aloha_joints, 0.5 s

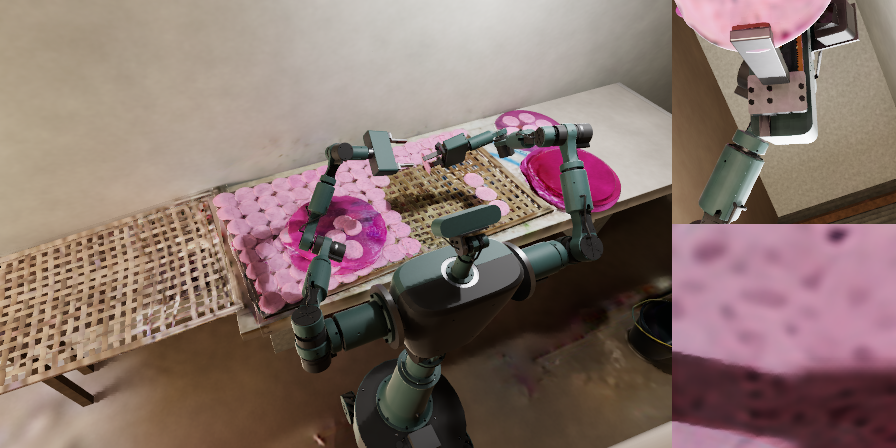R joints 32 76 78 71 72 89 -62, 514 -223 241, 12 94 -31, 29 -33 -90, 66. L joints -157 -115 117 -59 -69 67 -117, 516 -132 310, -2 -96 -26, 91 -13 39, 83. Camera -396 481 1182, 61 -23 -76, -36 -93 0
[-2.746, -2.012, 2.047, -1.022, -1.203, 1.170, -2.035, 0.96, 0.550, 1.325, 1.357, 1.237, 1.249, 1.546, -1.074, 0.77]

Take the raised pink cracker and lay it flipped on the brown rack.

[-2.746, -2.012, 2.047, -1.022, -1.203, 1.170, -2.035, 0.97, 0.378, 1.575, 0.898, 0.850, 0.801, 1.357, -0.717, 0.74]
